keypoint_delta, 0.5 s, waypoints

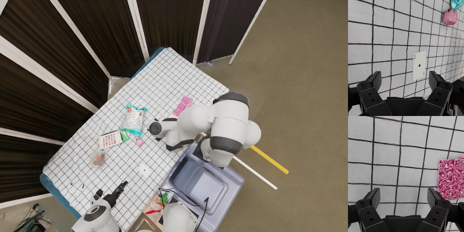R -67 1137 215, 9 99 12, 57 -15 81, 71. L -313 1092 -133, 38 77 52, 45 -64 62, 71. Camera 1190, 0 96 28, 100 0 0

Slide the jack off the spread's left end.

R539502572505502508503495508 L500500500502497503498503497
